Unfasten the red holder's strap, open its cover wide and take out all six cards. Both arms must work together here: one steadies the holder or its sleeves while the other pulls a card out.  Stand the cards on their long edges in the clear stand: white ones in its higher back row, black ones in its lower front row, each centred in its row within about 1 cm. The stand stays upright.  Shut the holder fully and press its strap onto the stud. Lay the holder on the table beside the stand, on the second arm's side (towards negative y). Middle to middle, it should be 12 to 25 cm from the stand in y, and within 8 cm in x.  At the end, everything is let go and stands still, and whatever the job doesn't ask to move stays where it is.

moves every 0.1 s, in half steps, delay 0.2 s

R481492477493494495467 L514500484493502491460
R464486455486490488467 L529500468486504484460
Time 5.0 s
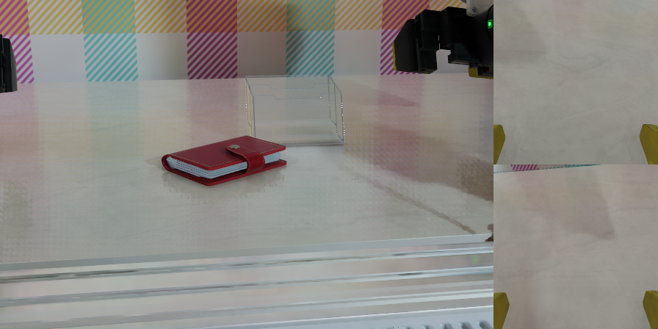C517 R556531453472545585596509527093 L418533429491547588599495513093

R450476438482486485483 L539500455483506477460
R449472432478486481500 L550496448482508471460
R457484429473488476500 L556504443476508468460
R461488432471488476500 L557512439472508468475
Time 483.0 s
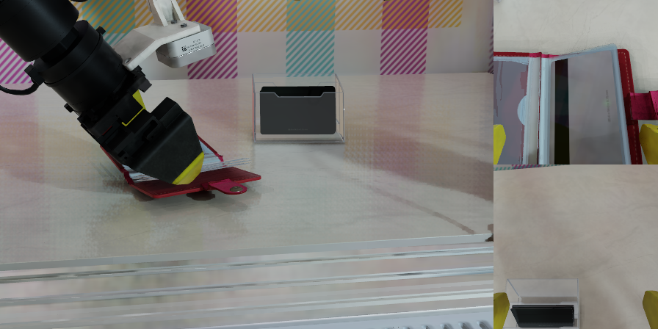C517 R526510443501560580600496502092 L481541392558574535547505412093

L494528501497498506500
L494522503497498506500
L494520503497498506500
L494518503497498506500
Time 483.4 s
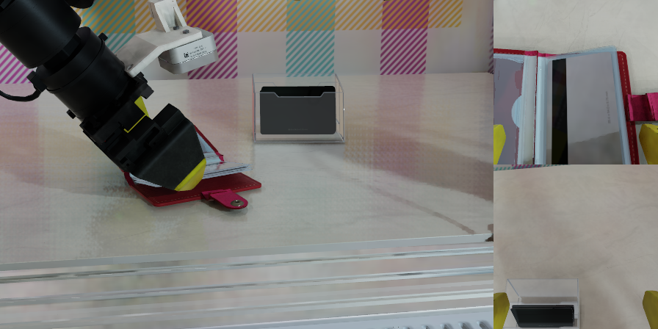C517 R526510443501560580600496502092 L481542392558574535546505411093

L494518501497498506500
L492514501497498506500
L492512501
L492510501
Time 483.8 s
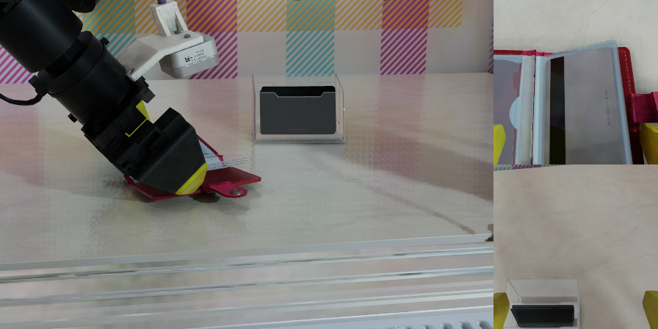C517 R526510443501560580600496502092 L481543392558574534546505411093

L492510499
L492508499
L494506499
L494506497
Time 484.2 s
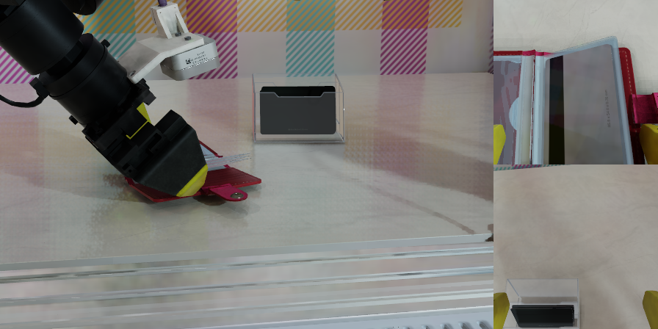C517 R526510443501560580600496502092 L481543392558574534546505411093

L494506497
L494506497
L494504497
L494504497
L494504497
L496504497
hold
L498504500
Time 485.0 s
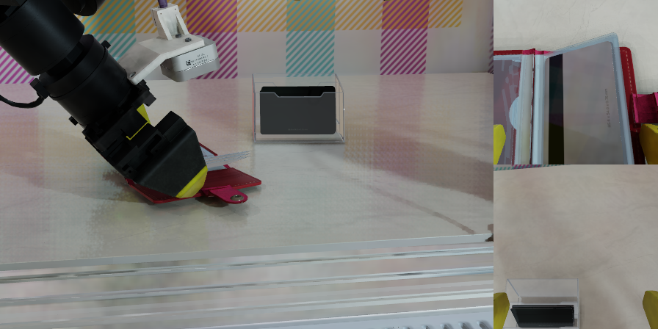C517 R526510443501560580600496502092 L481543392557574534546505411093

L498506500
L498506500
L498506500
L500496500
L504484501
L511468508
L518454513504500501500
L524450517506500497500
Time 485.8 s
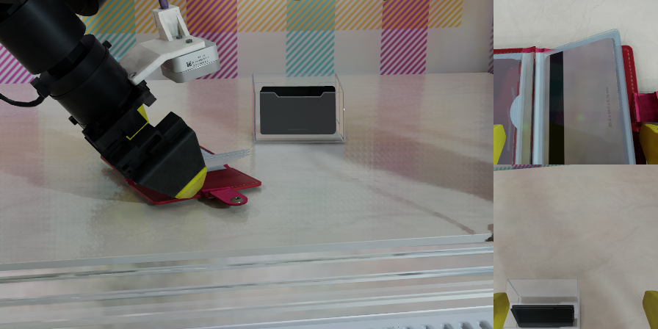C517 R526510443501560580600496502092 L481544392555577533547504412093

L533444523509502493500
L533444525512502488500
L533448523512502486500
L528456516512502484500
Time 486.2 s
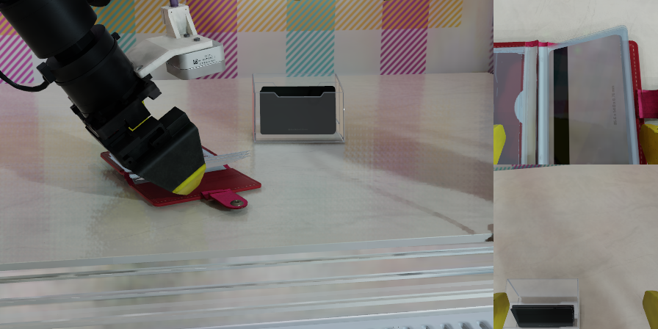C517 R526510443501560580600496502092 L481542393550581532547506412093

L530456516512502484500
L532454517513502482500
L532454517513502482500
L530454518513502482500
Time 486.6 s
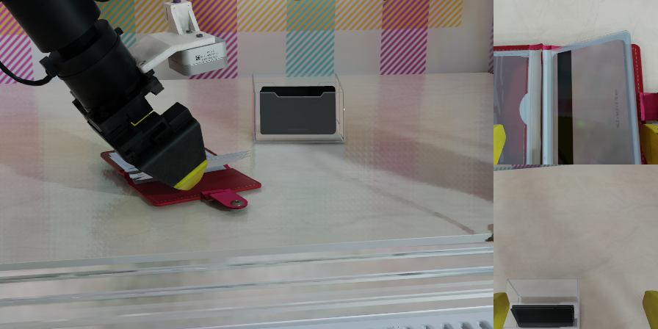C517 R526510443501560580600496502092 L481542393549581532547506412093

L526460518510502483500
L522470513508502487500
L517484506503502490500
L510494501
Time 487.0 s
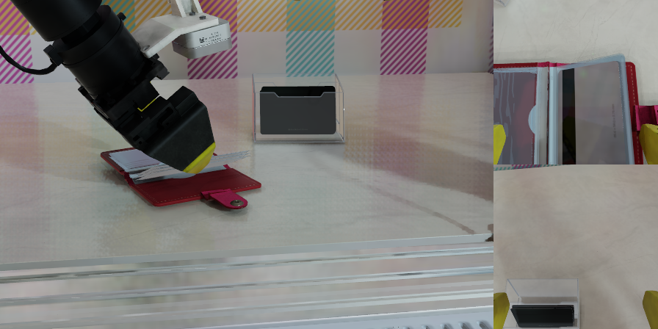C517 R526510443501560580600496502092 L483538395553577536548508413093

L506498499
hold
hold
hold
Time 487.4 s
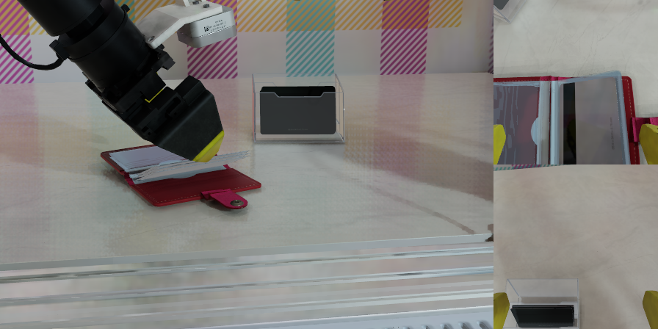C517 R526510443501560580600496502092 L484537396555575536548507412093

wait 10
L495504503
L493506505
L493504505
L495504505
L495504503
L495506503
L495504503
L495504503
L495504503
L497504504
L498506502
L500504502
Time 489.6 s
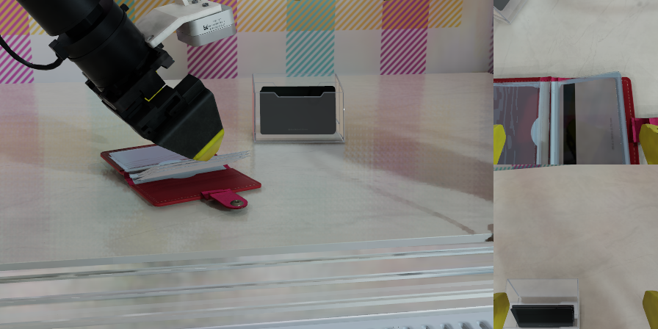C517 R526510443501560580600496502092 L484537396556575536548506412093

hold
hold
hold
hold
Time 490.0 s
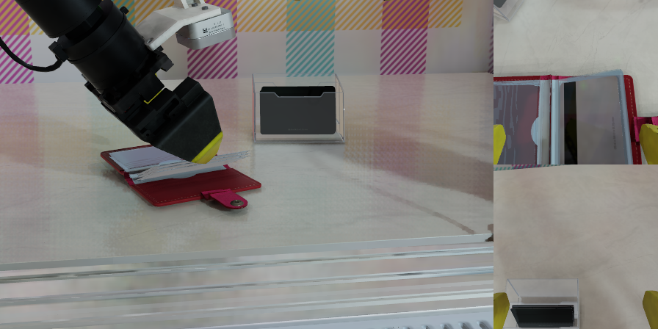C517 R526510443501560580600496502092 L484537396556575535547506412093

hold
L498500502
L497498504
L497498506
L497500506
L497502506
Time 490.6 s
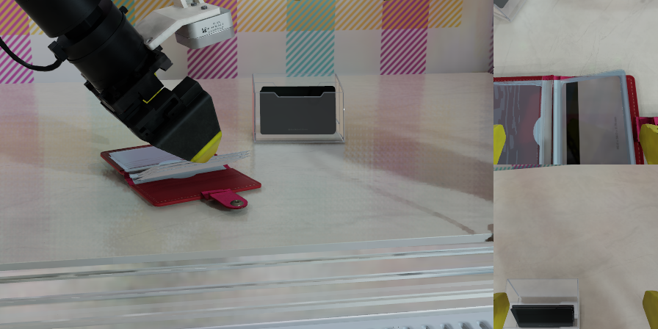C517 R526510443501560580600496502092 L484537397556575535547506412093

L495502503
L495502505
L495502507
L493502507
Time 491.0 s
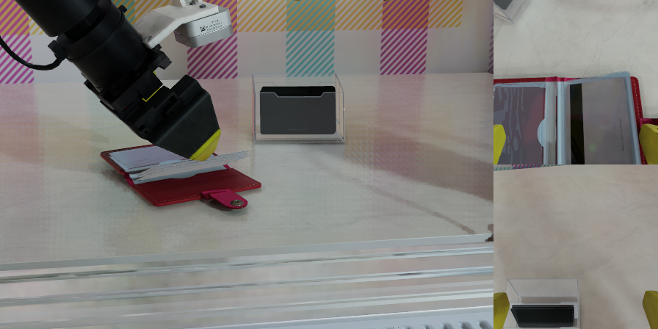C517 R526510443501560580600496502092 L484537397556575535547506412093

L493502507
L491502509
L491504509
L490506511
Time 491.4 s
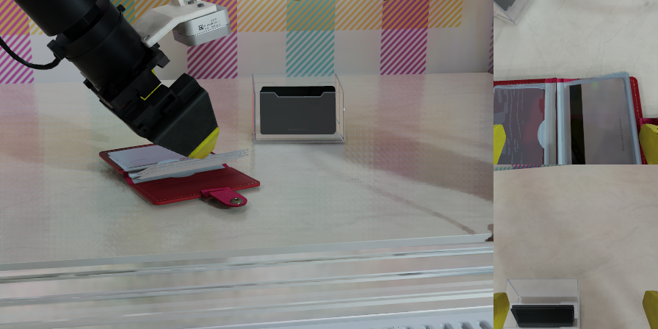C517 R526510443501560580600496502092 L483537398557575535547505412093

L490506511
L491504509
L491504507
L493504505
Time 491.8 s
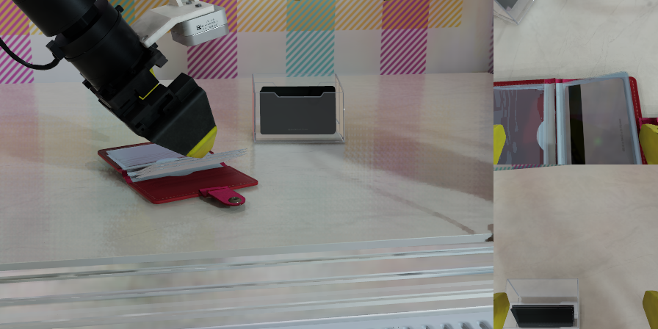C517 R526510443501560580600496502092 L483537399557575534546505411093

L494504503
L494504503
L494504503
L494504503
L494504503
L494504503
L494502501
L494502501
L496502501
L496502501
L496502501
L496502499
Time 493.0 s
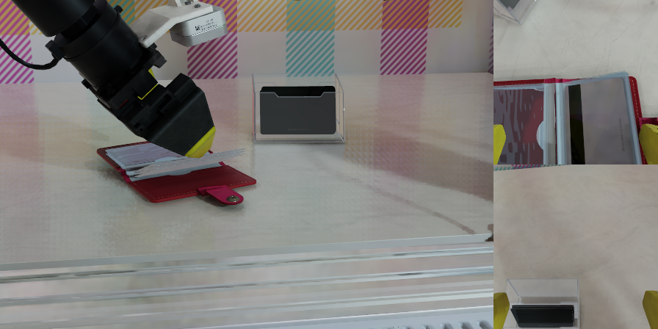C517 R526510443501560580600496502092 L483537400557575534546505412093

hold
hold
hold
hold
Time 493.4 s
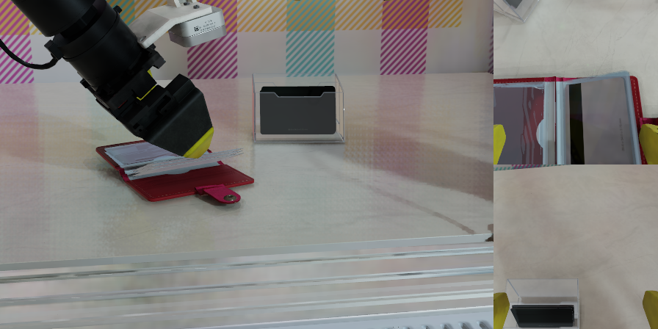C517 R526510443501560580600496502092 L482537400556575535547506412093

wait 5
R470506496490490497478 L503500494
R439512489482480496478 L506500489
R437512489480480495488 L506498489
R422520481475472492500 L509500481500502500494
R415528474469468490500 L514500474500500500494
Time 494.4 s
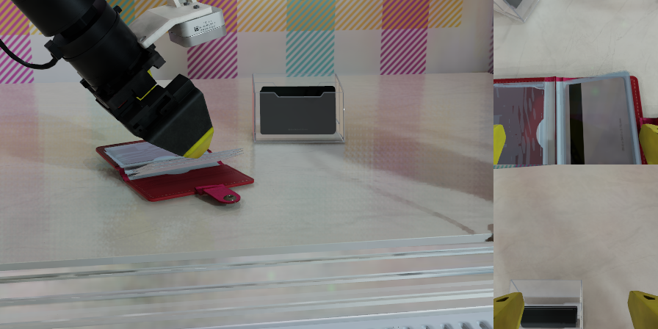C517 R523510444499562578600496504071 L482537400556575535547506412093

R427526476473470490500 L512500471
R421530471471468490500 L514496474500500498484
R420532467467466489500 L515490476501498496484
R427526472471470490500 L517486480501498494492
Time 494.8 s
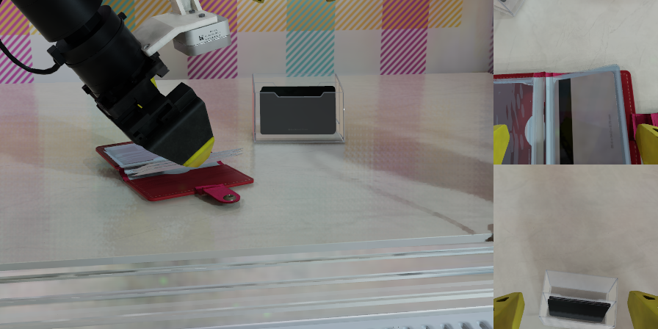C517 R511512443492569572599495516071 L483539398554577535546508412083

R424528467469468490500 L517486478501500492484
R422532463467464487500 L517486478499498492484
R432530466471468490500 L517486478501500492492
R426534463469466488500 L519484478501500492484
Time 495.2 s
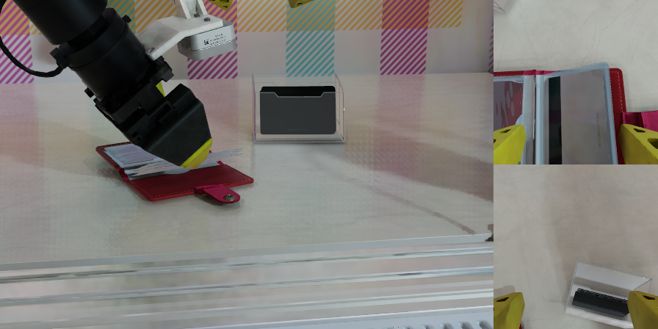C517 R499514441486578561595494530071 L483540395553578535546508412056

R423536459465464487500 L519486476501500492484
R430530464469468488500 L519486480501498492492
R440552453464476485489 L516484486501498492492
R453574443455484477489 L513482494501498490492
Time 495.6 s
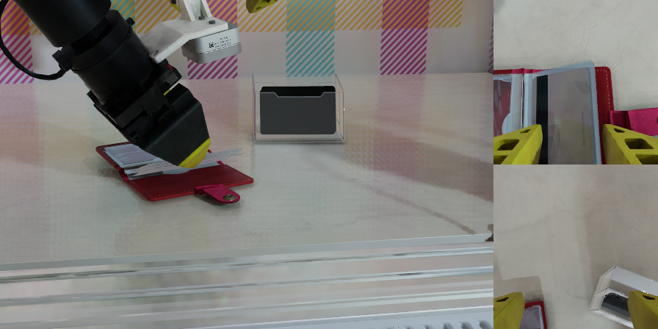C517 R487516440480584551590496542071 L485540393552578534546508411041

R465566451463490479494 L511482495501500490495
R467578445457492476500 L510482497501500490500
R470578439453496475500 L508484501501500490500
R473560450460498480500 L508486501501500490500
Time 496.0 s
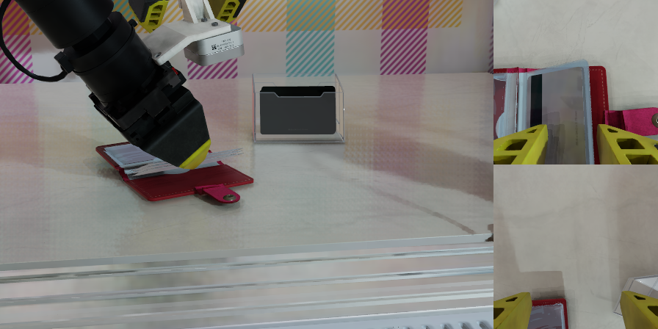C517 R480524436485591538587494548061 L485540393552578535547508412033

R476572440457500478500 L508488499501500492500
R479578432453500473500 L508490497501502492500
R482566441459500478500 L506490497501502494500
R496574439463500479500 L507490495499502494500
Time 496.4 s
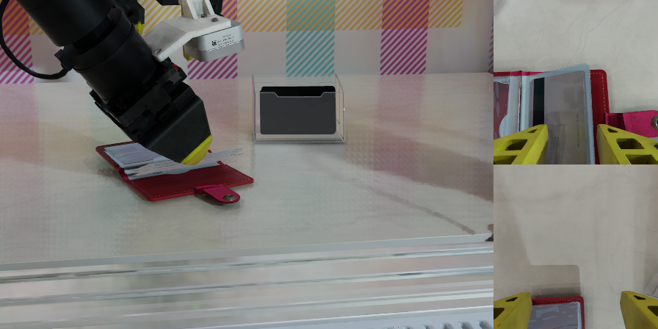C517 R474530435490596527587495549061 L485539393553577535547508412033

R515572435467500479500 L507490495499502494500
R511552449474500484500 L507492495499502494500
R504552454478500487500 L507494495
R500552458479500489500 L505498495
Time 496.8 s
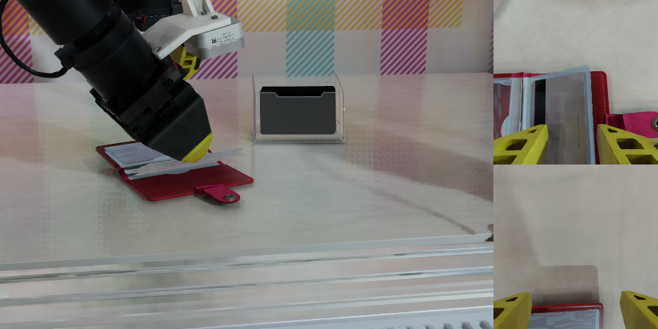C517 R471539431496599516586495550061 L485538393554576536547509412033

R498554457479500489500 L505498497
R500552458479500489500
R502546460481502489500
R506542460483502490500
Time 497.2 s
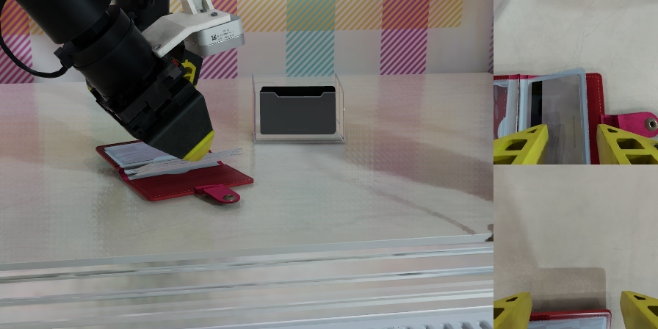C517 R470543430498599513586495551061 L486538392555576535546507412033

R507538463485500492500
R507540465485500492500
R507544465485500492500
R505540466487500494500
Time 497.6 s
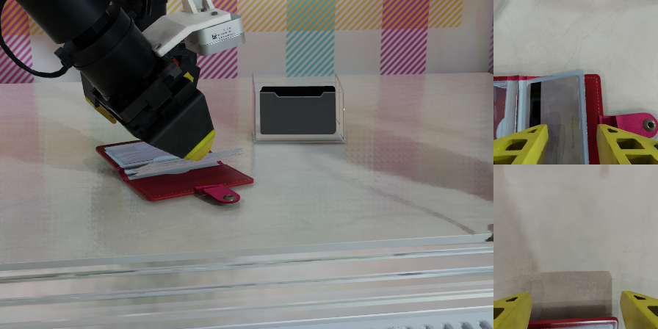C517 R470546429500599511586495550061 L486538392556576535546507412033

R505540466487500494500
R504534468487500494500
R500524470488500496500
R500522470488500496500
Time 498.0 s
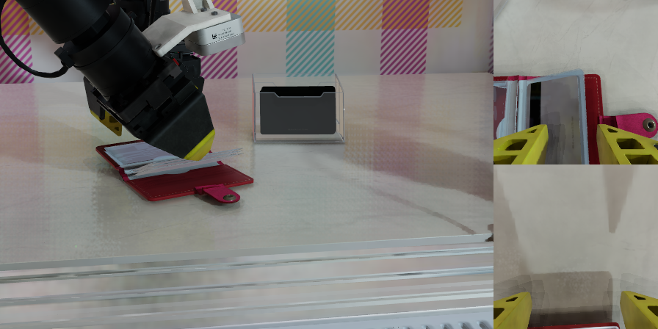C517 R471548428501599510586494550061 L486538392556576535546507412033

R500522470488500496500
R502522470486500496500
R502520472489500494500
R503518480491500495500
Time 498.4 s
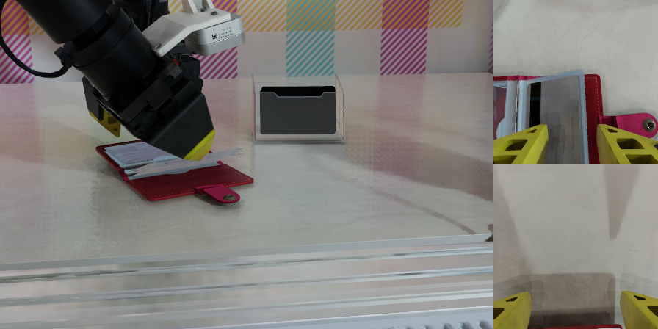C517 R471548428500600510586495550061 L486538392556576535546507412033

R506518487495500495500
R507510493497502495500
R506500497
R506498499
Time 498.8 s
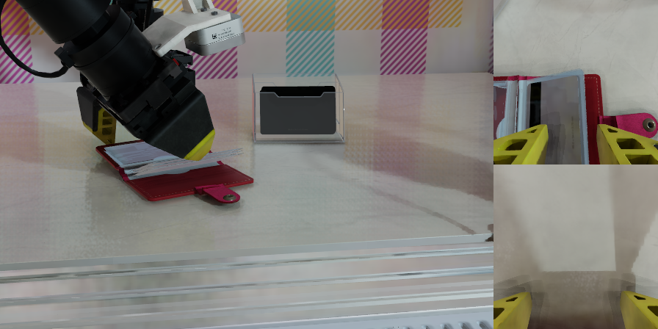C517 R470551425501600506586496551061 L486538392556576535546507412033

R506498501
R504498501
hold
hold
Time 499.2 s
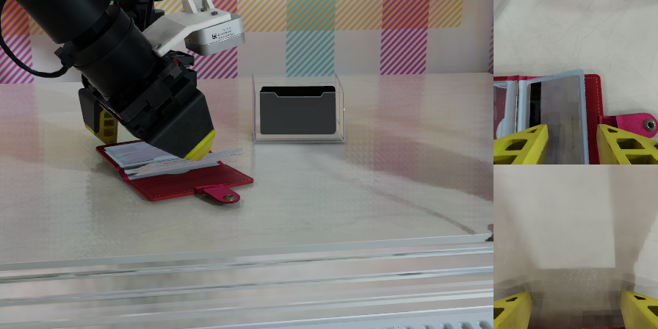C517 R471551424502600505586496550061 L486538392556576535546507412033

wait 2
R502498498 L499500504
R505498495 L497502506
R505498491 L497502506
R505494491 L497504506
R506494489 L497504506
R506494489 L497504506
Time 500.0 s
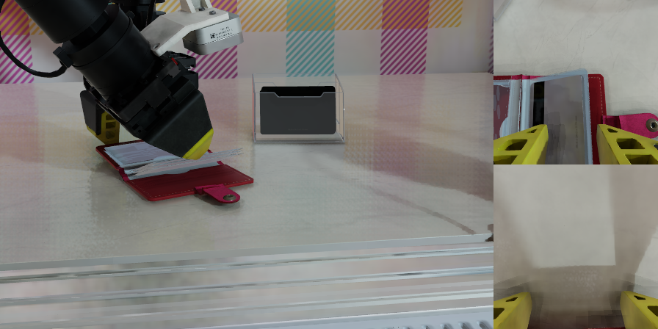C517 R471552424502600505587496550061 L486538393555576535547507412033

R503494490 L497504506
R503494490 L499506506
R503494490 L497506508
R503494490 L497506510
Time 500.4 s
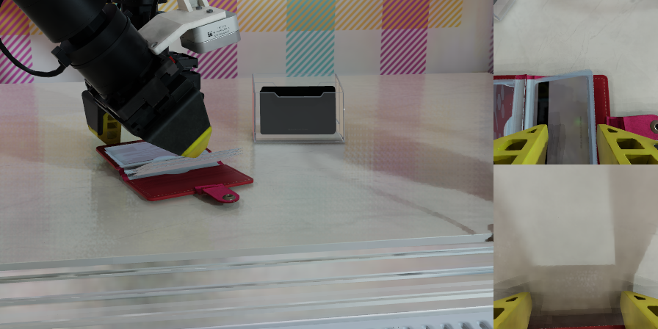C517 R472552424502600505587496550061 L485538394556575535548506412033

R503494490 L496508512
R503494490 L494508513
R503494490 L494508515
R503494490 L494510517
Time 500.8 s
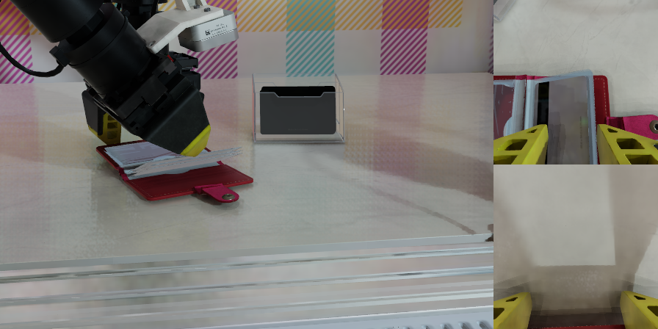C517 R472552424502600505587496550061 L485538394557575534547505412033

R503494490 L491510519503500506500
R503494490 L491510519503500506500
R503494490 L491512521503500506500
R503494490 L491512523503498506500
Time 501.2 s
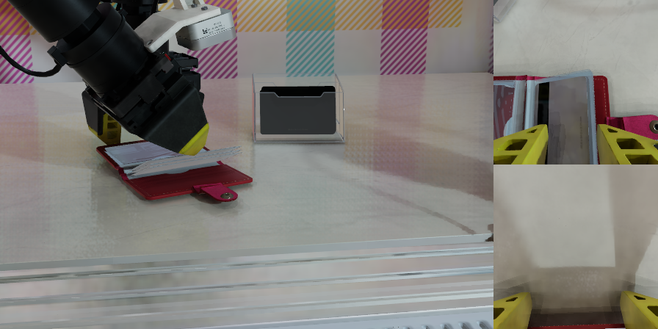C517 R472552424502600505587496550061 L485537394558574533546504411033

R503494490 L491512523505498507500
R503494490 L493512521505498509500
R503494490 L493512521505498509500
R503494490 L493512521505498509500
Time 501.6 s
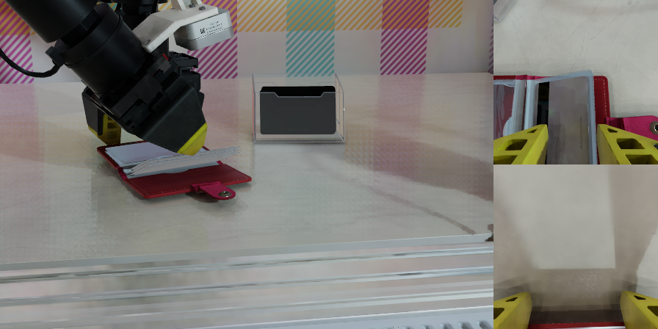C517 R472552424502600505587496550061 L485537394559574533546503411033

R503494490 L493512521505498509500
R503494490 L493508521505498507500
R503494490 L491504521507496507500
R503494490 L489502523507494507500
R503494490 L489502523507494507500
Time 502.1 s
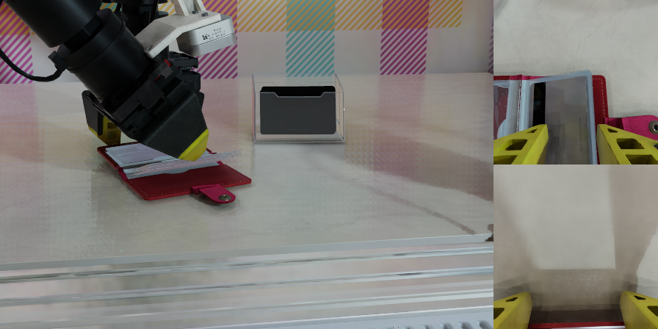C517 R472552424502600505587496550061 L485539394559575531544502410033

R503494490 L489500523505494505500
R503494490 L489500523505494505500
R503494490 L489500523505492505500
R503494490 L489500521507492507500
